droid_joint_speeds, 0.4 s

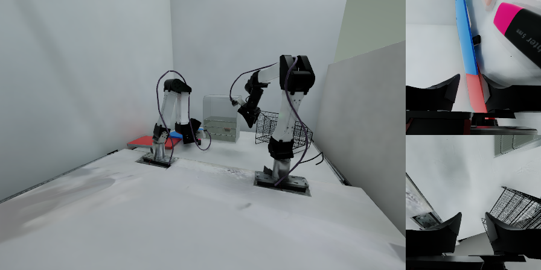R joints 28 82 72 -59 -7 -47, 259 -152 188, 24 28 -93, 96 -20 18, 60. L joints -26 109 15 60 -55 54, 303 304 46, 82 46 -33, -23 -27 -94, 54. Camera -700 -224 399, 89 34 -29, 36 -93 0

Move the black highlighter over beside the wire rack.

[0.00, 0.00, 0.00, 0.00, 0.00, 0.00, 0.33, 0.14, 0.04, 0.08, 0.02, 0.12, 0.11, 0.41]
